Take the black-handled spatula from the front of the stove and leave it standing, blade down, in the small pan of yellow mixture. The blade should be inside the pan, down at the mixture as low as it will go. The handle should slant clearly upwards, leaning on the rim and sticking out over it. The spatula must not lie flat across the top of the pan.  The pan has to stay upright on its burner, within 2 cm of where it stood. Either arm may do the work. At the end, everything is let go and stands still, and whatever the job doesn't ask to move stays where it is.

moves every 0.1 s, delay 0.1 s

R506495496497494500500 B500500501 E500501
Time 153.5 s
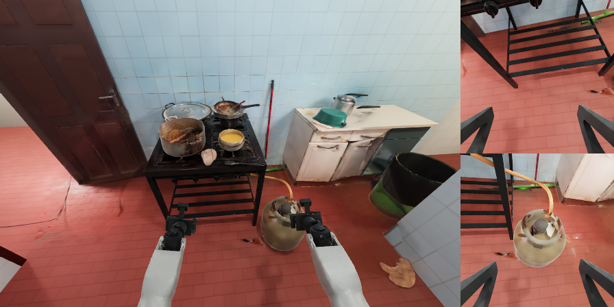C537 R590686365509559580599485499089e582659213 L445692362492562578599515498089e453659211 E500538

R509489492494489499500 L499498501
R520483490493486497491 L499498501
R526481490493486496491 L499498501
R521482488491484497491 L499498501
R521482487491484497500e567477505
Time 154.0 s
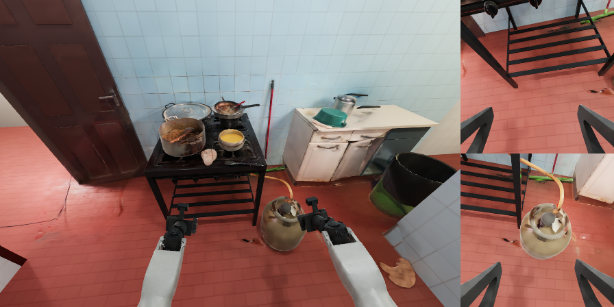C537 R596681360493569572596487523079e603654213 L445692362492562578599515498090e453659211 E500538

R520481487491482497493e569471507
R522481486490481497495e572465509
R524480485489481497493e574459511
R526477486489480497495e575452514
R527475485488478497494e575446516
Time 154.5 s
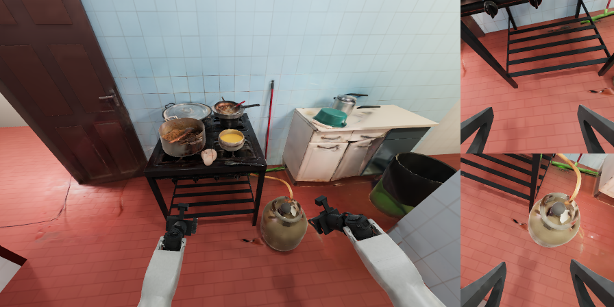C537 R602677354478578559588490546067e627643214 L445692362492562578599515498090e453659211 E500538

R529474484488477496500e573440518
R530474483487477496500e570436519
R532474482487477496500e566433520
R531475483488478496500e558436520
R531475484488479497500e550439519
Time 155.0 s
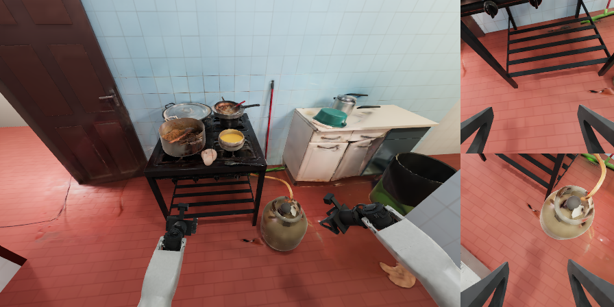C537 R608670348466585541573496568064e647626219 L445692362492562578599515498090e453659211 E500538

R525480489492485497500e535455514
R519485496496492497500e521471509
R510491502
R498499502
R492503499
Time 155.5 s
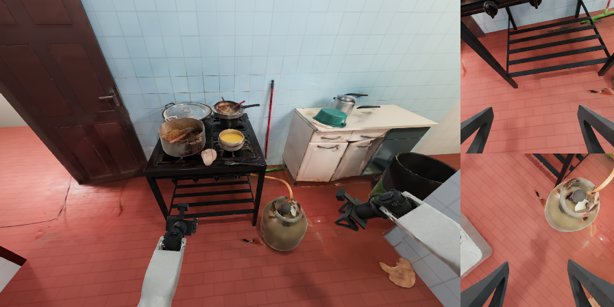C537 R617664346465589531564498577064e658613223 L445692362492562578599515498090e453659211 E500538

R494503499
R496501500
R497500500
hold
hold
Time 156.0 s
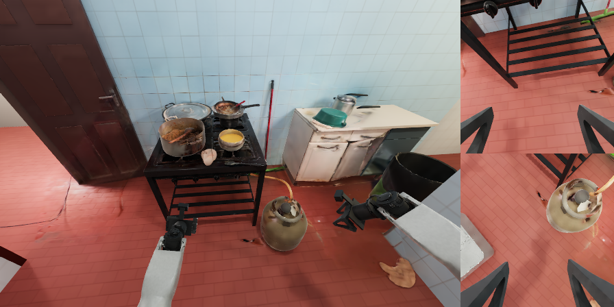C537 R615665346465588531564499577064e658614223 L445692362492562578599515498090e453659211 E500538

hold
B505500503
B510500505
B515501507
B518501508
B520501508
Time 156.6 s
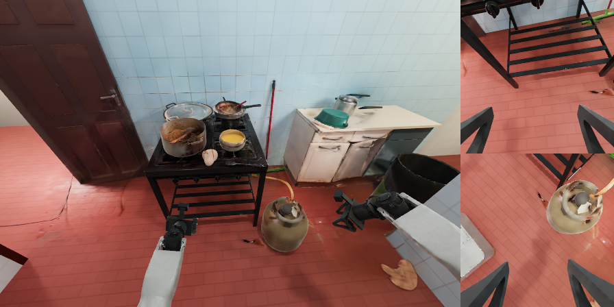C537 R615665346465588530564499577064e657614223 L445692362492562578599515498090e453659211 E500538

B520502508
B521502508
B521502508
B521502508
B521502508
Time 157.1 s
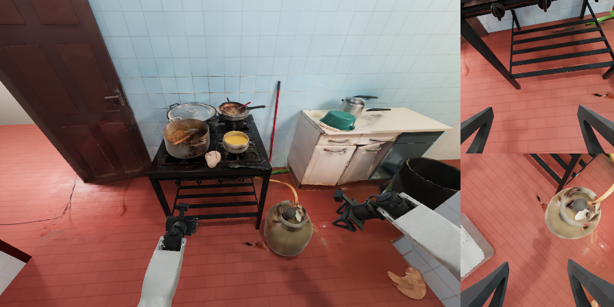C537 R615665346465588530564499577064e657614223 L445692362492562578599515498090e453659211 E500538

B520503508
B520503508
B520503508
B521502508
B521502509
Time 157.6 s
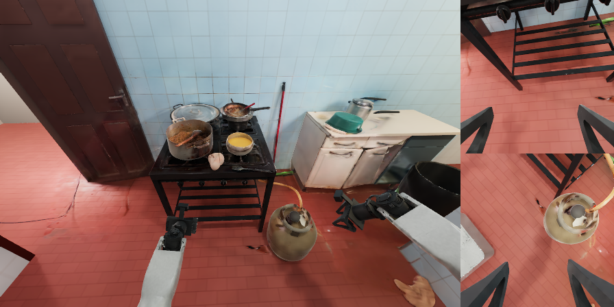C537 R615665346465588530564499577064e657614223 L445692362492562578599515498090e453659211 E500538

B521502509
B521502509
B521503508
B521503508
B520503508
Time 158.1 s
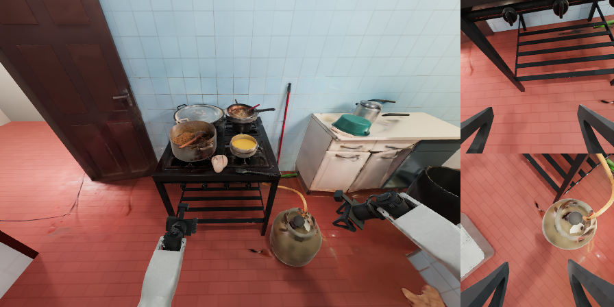C537 R615665346465588530564499577064e657614223 L445692362492562578599515498090e453659211 E500538

B520502508
B520502508
B521502508
B521502508
B521502508
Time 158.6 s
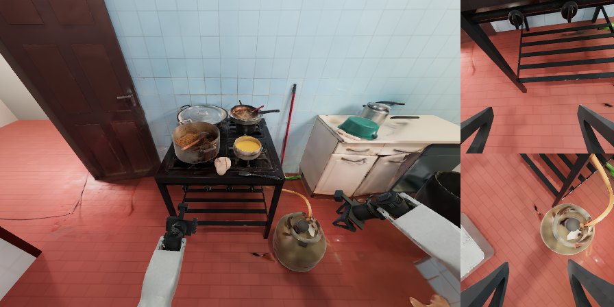C537 R615665346465588530564499577064e657614223 L445692362492562578599515498090e453659211 E500538

B521502508
B521503508
B521503508
B521503509
B520502509
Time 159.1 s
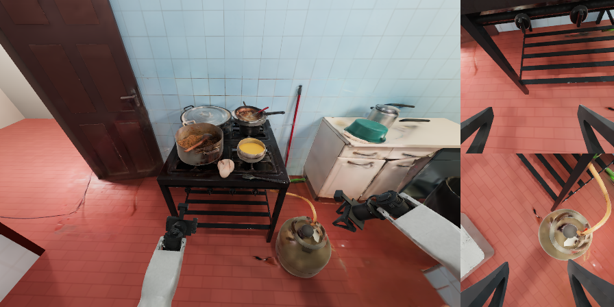C537 R615665346465588530564499577064e658614223 L445692362492562578599515498090e453659211 E500538

B520502509
B520502508
B521502508
B521502508
B521502508
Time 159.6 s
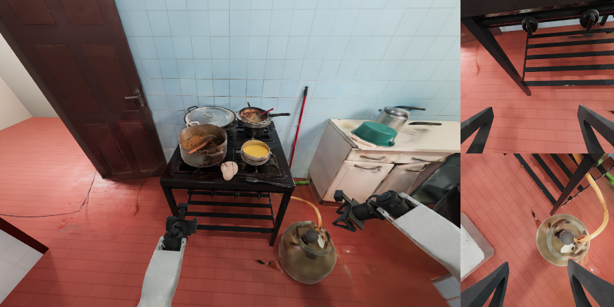C537 R615665346465588530564499577064e657614223 L445692362492562578599515498090e453659211 E500538

B521503508
B521503508
B521503508
B521502508
B521502508
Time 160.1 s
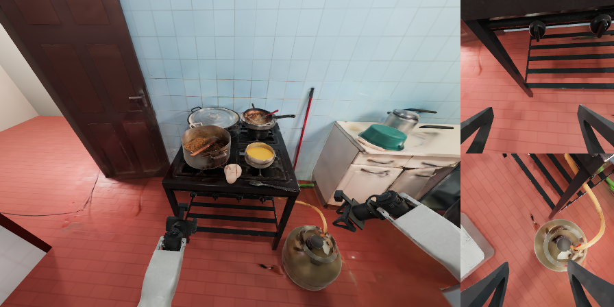C537 R615665346465588530564499577064e657614223 L445692362492562578599515498090e453659211 E500538

B520502508
B520502508
B520502509
B521502508
B521502508
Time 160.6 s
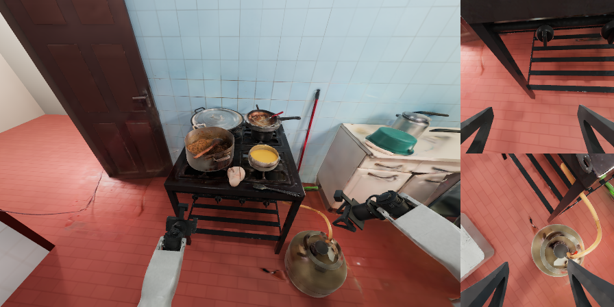C537 R615665346465588530564499577064e657614223 L445692362492562578599515498090e453659211 E500538

B521502509
B521502508
B521502508
B521503508
B521503508
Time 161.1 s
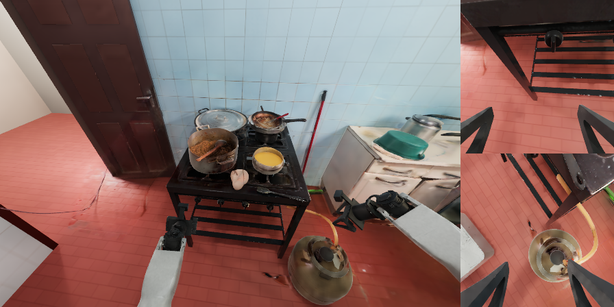C537 R615665346465588530564499577064e657614223 L445692362492562578599515498090e453659211 E500538

B521503508
B521502508
B521502509
B521502509
B520502509
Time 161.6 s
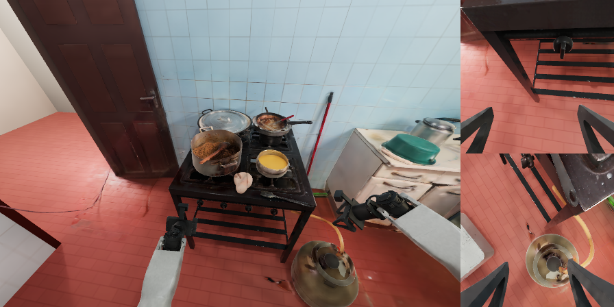C537 R615665346465588530564499577064e657614223 L445692362492562578599515498090e453659211 E500538

B520502508
B520502508
B521502508
B521502508
B521502508
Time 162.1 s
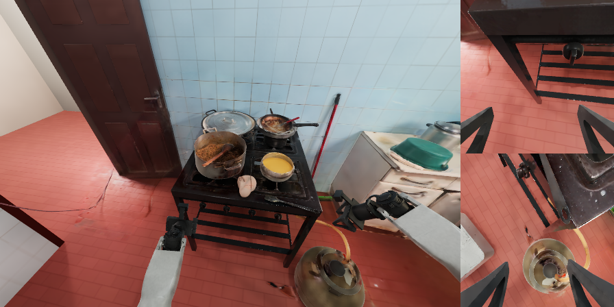C537 R615665346465588530564499577064e657614223 L445692362492562578599515498090e453659211 E500538

B521502508
B521502508
B521502508
B521502508
B521502508
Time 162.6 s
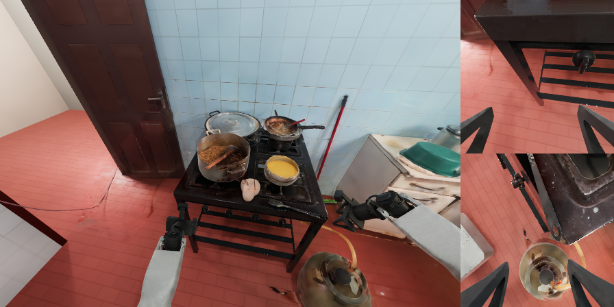C537 R615665346465588530564499577064e657614223 L445692362492562578599515498090e453659211 E500538

B521502508
B521502508
B521502509
B521502508
B521502509
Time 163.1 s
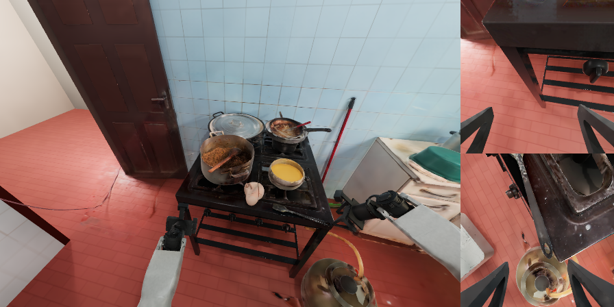C537 R615665346465588530564499577064e657614223 L445692362492562578599515498090e453659211 E500538

B521502508
B521502508
B521502508
B520502508
B515502506
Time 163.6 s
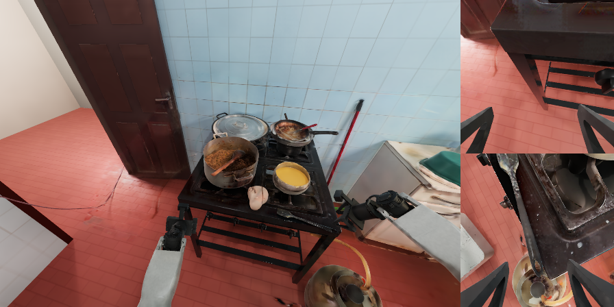C537 R615665346465588530564499577064e657614222 L445692362492562578599515498090e453659211 E500538

B511502504
B506501502
hold
hold
hold
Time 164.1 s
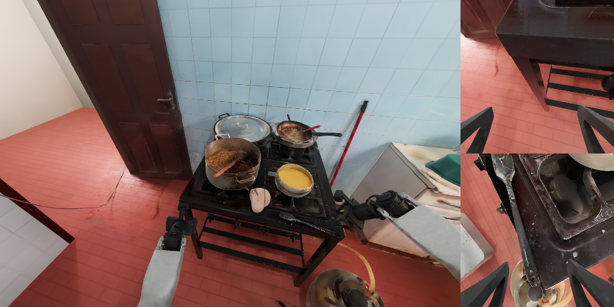C537 R615665346465588530564499577064e657614223 L445692362492562578599515498090e453659211 E500538

hold
R496511494498494498478
R491521488496488495478
R492529488495485493489
R499525497497486493500
R503520504499489494500
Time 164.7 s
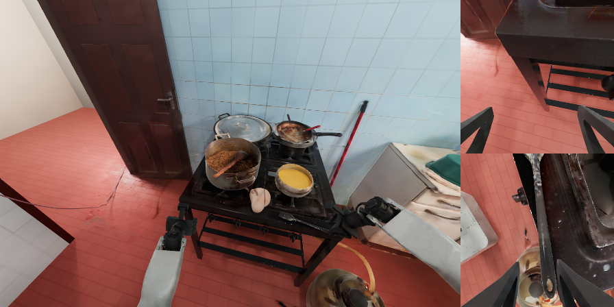C537 R610678339466593516547502588041e657614226 L445692362492562578599515498090e453659211 E500538

R504517506499492496500
R502514505500496498500
R501512505
R499511502
R498510500
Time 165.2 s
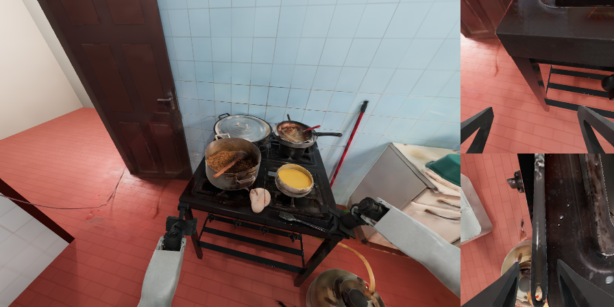C537 R612683341469594514541500591041e656614230 L445692362492562578599515498090e453659211 E500538

R500507500
R501504501
R501502500500500500460
R501502500500500500460
R500501500500500500473
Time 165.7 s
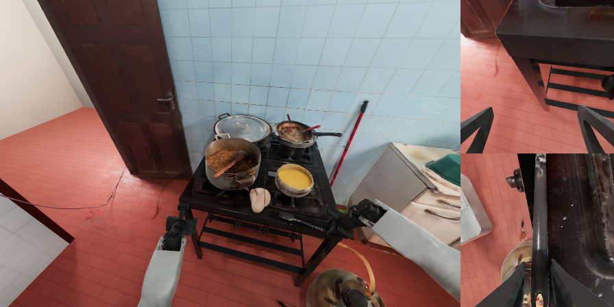C537 R612685341469594514541500591023e655615230 L445692362492562578599515498090e453659211 E500538

R500501500500500500483
R500501500500500500483
R500501500500500500483
R500488501
R500476501
R501463503
R503454506
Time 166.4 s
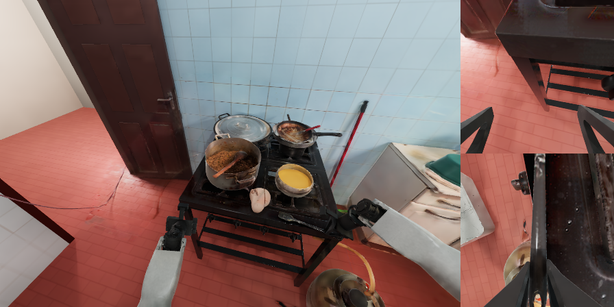C537 R610683340468594512541502591018e656614230 L445692362492562578599515498090e453659211 E500538

R506447515502502499490
R505445518502502500490
R503450520502502500490
R503454522
R503460524501502500490
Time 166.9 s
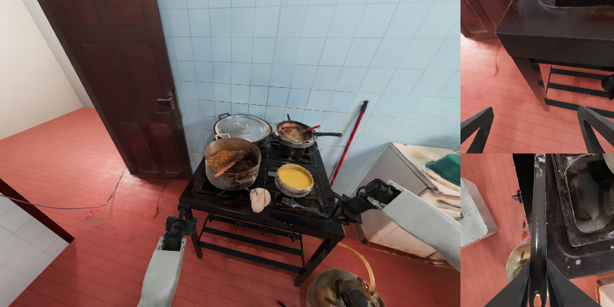C537 R612661346469594513543502590018e659607234 L445692362492562578599515498090e453659211 E500538

R503463526
R503478517
R501489508
R499496502
R498500499
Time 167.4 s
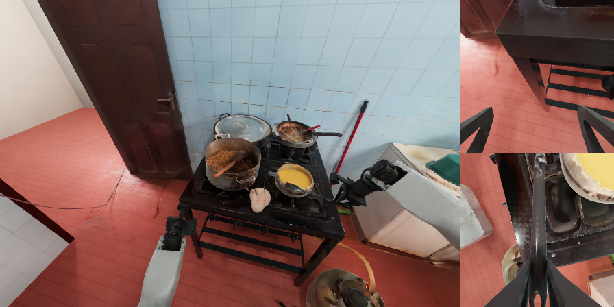C537 R614649354470594516545500589018e659604241 L445692362492562578599515498090e453659211 E500538

hold
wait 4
R506500514500501499490
R512501528
R511499526
R508489527501501497490
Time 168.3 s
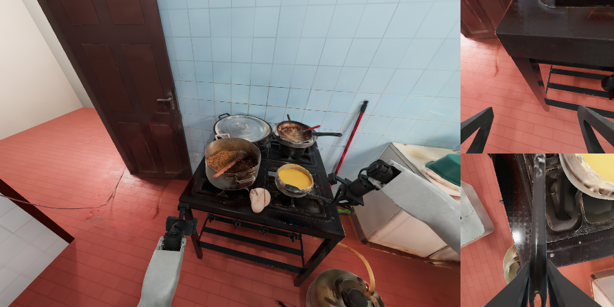C537 R616652357471595513546502589018e657605245 L445692362492562578599515498090e453659211 E500538

R508485529498501494490
R514482537499502492490
R511479541498502491490
R507479542496502489490
R506482538496502489490e482480544
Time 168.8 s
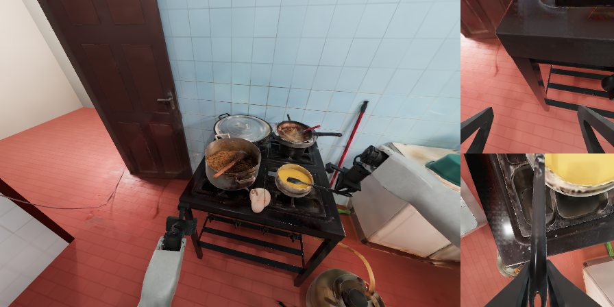C537 R621648369481598509547501588018e652602258 L445692362492562578599515498090e453659211 E500538

R503487539495502488490e478478547
R502491541494502486490e472477551
R496496539494501484490e468480550
R489501536494500485490e465482548
R483505529495500487490e467486540
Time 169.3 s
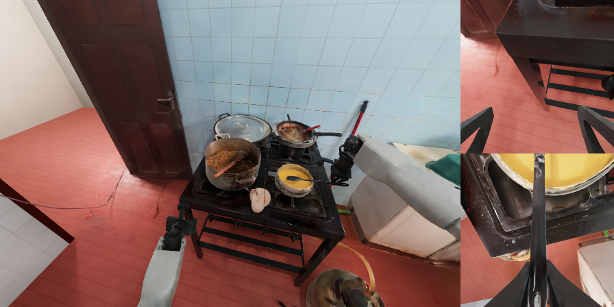C537 R623649382502600498549501587018e643596276 L445692362492562578599515498090e453659211 E500538

R482505522497500491490e473491530
R487502514499500495490
R492503509499500497490
R500504506499501497490
R500504505
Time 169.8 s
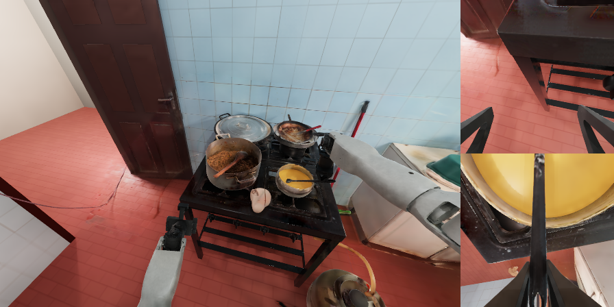C537 R615653388511599493548501588018e633594287 L445692362492562578599515498090e453659211 E500538

R497504504500500498490e497493506
R499502503e500491505
R500500504
R501500505
R500504503
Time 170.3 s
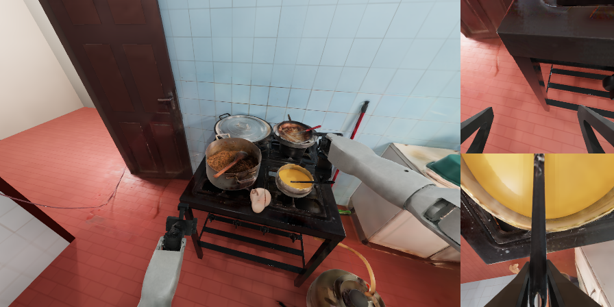C537 R615655389513599492549501587018e632592288 L445692362492562578599515498090e453659211 E500538

R499503502
hold
hold
hold
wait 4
R500500500500500500528
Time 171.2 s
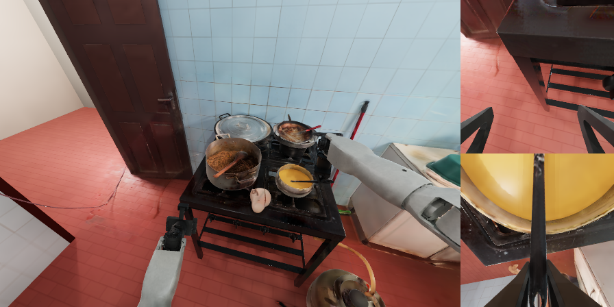C537 R615656390513599492549500587018e632592289 L445692362492562578599515498090e453659211 E500538

R500500500500500500528
R500500500500500500524
R500501500500500500505
hold
hold
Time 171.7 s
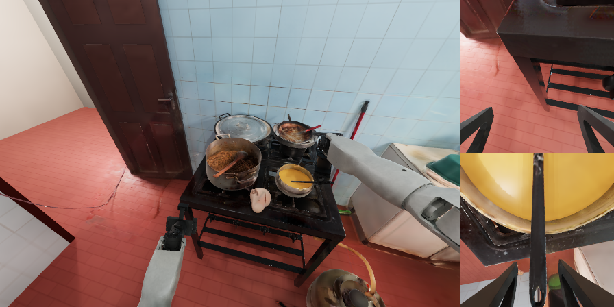C537 R615656390513599493549500587044e632592289 L445692362492562578599515498090e453659211 E500538

hold
R500485498500500501517
R500471497500500501517
R500459492504500507526
R504452491508500512518
R508457480508501515523
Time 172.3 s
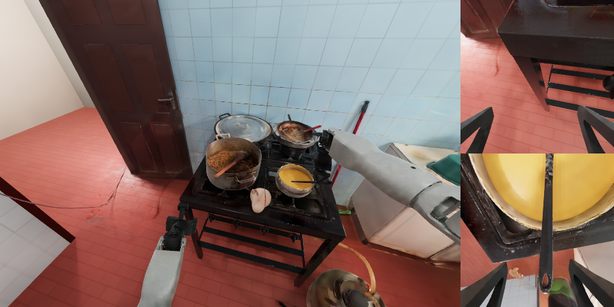C537 R610645388506600496547501588071e636590286 L445692362492562578599515498090e453659211 E500538

R511467473507501513514e543489462
R507482467505501512508e540492460
R505485467505500511500
R506491480503500505500
R505500490
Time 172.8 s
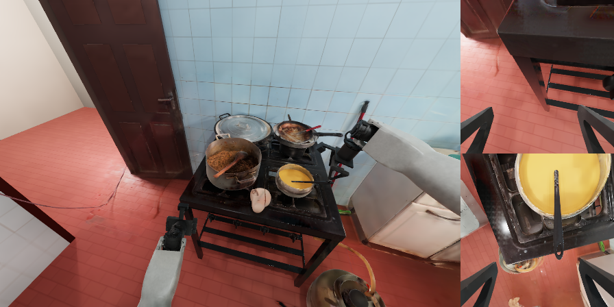C537 R614627377483598510548500587089e653586271 L445692362492562578599515498090e453659211 E500538

R500507497
R497503499
R498501500
hold
hold
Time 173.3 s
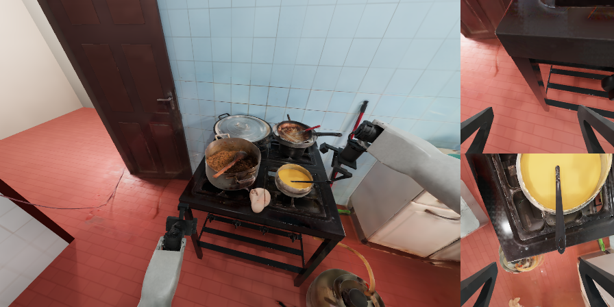C537 R614628377484598509548500587089e654586269 L445692362492562578599515498090e453659211 E500538

hold
hold
hold
hold
hold
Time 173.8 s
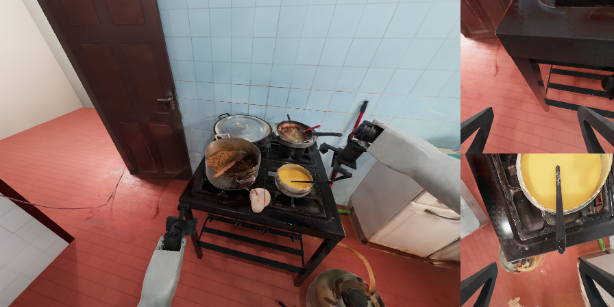C537 R614629377484598509548500587089e654586269 L445692362492562578599515498089e453659211 E500538

hold
hold
hold
hold
hold
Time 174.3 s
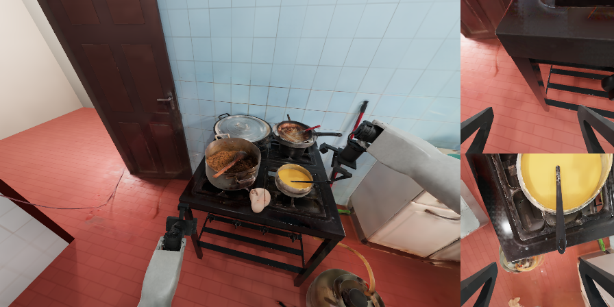C537 R614629377484598509548500588089e654586269 L445692362492562578599515498089e453659211 E500538

done
